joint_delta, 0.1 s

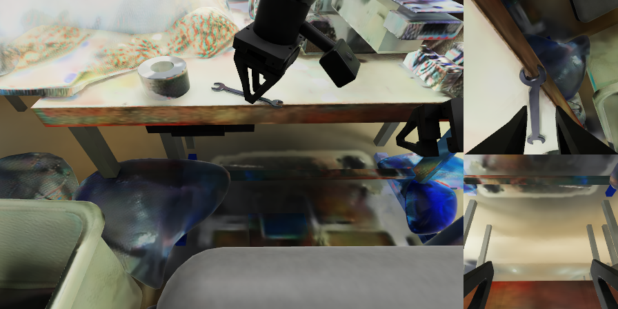R joints 48 77 110 -142 21 -68 -90, 318 -245 -38, 57 1 -82, -2 100 0, 89. L joints -120 41 -84 -119 20 38 -83, 372 30 20, 10 21 -97, -88 48 1, 26. Torso joints 240. Base. Camera 60 64 214, 68 1 -74, 0 -100 -2

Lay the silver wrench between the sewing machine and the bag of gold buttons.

L499500500502500500502501 B500500500
